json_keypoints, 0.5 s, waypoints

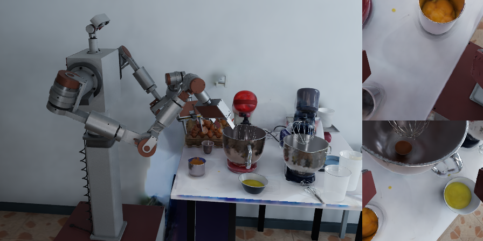R 648 -102 276, 54 27 -80, 71 -66 26, 84. L 488 53 182, 23 -41 -88, -88 -48 0, 82. Camera 608 -1715 886, -10 93 -34, 99 10 0
{"right": {"points": [583.0, -134.4, 371.9, 610.9, -67.7, 263.0, 684.8, -135.8, 289.8]}, "left": {"points": [461.3, 102.6, 287.8, 443.7, 28.8, 181.7, 533.3, 77.7, 181.9]}}

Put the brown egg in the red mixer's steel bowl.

{"done": true}
